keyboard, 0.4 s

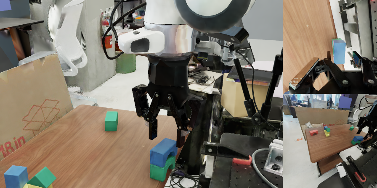R 48 291 560, 0 100 0, 84 0 -54, 55. Camera 367, 0 34 94, 100 0 0

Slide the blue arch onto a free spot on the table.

> a1 f17 x4
